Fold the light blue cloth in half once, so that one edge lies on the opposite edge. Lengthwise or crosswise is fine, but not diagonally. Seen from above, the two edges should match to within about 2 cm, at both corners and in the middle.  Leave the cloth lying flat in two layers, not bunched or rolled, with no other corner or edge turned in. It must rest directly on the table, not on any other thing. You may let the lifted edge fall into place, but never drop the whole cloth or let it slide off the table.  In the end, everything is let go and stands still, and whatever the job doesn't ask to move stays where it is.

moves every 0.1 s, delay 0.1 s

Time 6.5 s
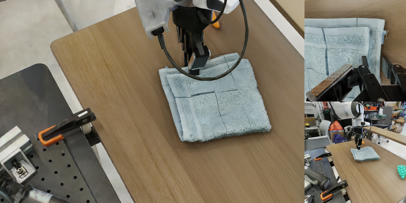C559 R521701388504597477477523595023e460559335

R497505499500500501481
R497506498500500501490
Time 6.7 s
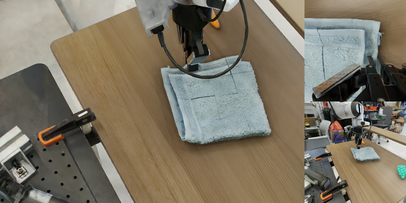C559 R521701389505597477477523595009e460559336

R497505498500500501491
R497505498500500501491
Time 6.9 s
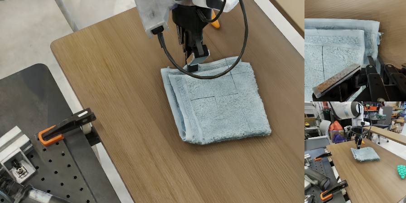C559 R521701389504597477477523595009e460560336

R498504499
R498504499
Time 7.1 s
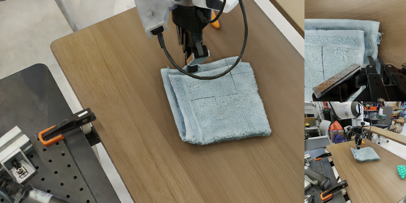C559 R521701389504597477477523594009e460560336

R498503499
R499493493505500501491
R501482487509500501491
R503470480512500502491
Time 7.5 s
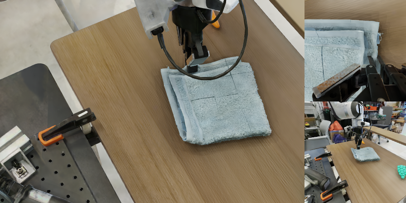C559 R521701388504597478478523595009e460559335

R503458474514500503491
R501449473515499503491
